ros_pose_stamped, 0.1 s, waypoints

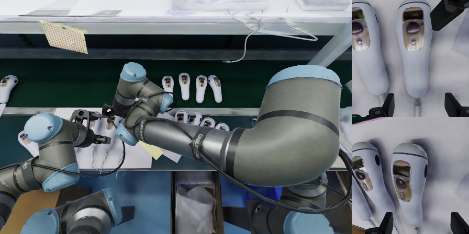R 402 271 111, -14 43 -89, -10 -90 -42, 73. L 316 333 101, 25 -3 -97, -11 -99 0, 66. Camera 77 4 757, 48 -1 -88, 0 -100 1
right_pose: {position: {x: 0.4024, y: 0.2709, z: 0.1106}, orientation: {x: -0.972, y: 0.032, z: 0.077, w: 0.219}}
right_gripper: {position: 0.0726}
left_pose: {position: {x: 0.3156, y: 0.3326, z: 0.1014}, orientation: {x: 0.990, y: -0.053, z: 0.129, w: 0.007}}
left_gripper: {position: 0.0665}

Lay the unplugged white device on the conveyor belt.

right_pose: {position: {x: 0.4023, y: 0.2662, z: 0.1117}, orientation: {x: -0.972, y: 0.031, z: 0.076, w: 0.218}}
right_gripper: {position: 0.0730}
left_pose: {position: {x: 0.3197, y: 0.3332, z: 0.1000}, orientation: {x: 0.990, y: -0.055, z: 0.130, w: 0.005}}
left_gripper: {position: 0.0662}
